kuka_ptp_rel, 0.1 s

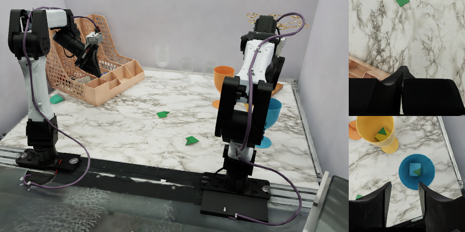R joints -8 51 58 -50 9 7, 237 -361 230, 68 -26 -69, -34 -94 2, 46. L joints 8 104 91 -85 53 102, 328 242 180, 2 -79 -61, -100 -1 -2, 0. Camera -641 -243 687, 81 16 -56, 19 -98 0

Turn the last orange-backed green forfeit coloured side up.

R: PTP_REL {A1 0.27, A2 1.49, A3 1.51, A4 -2.12, A5 -4.64, A6 -6.07}
R: GRIP(50.5)
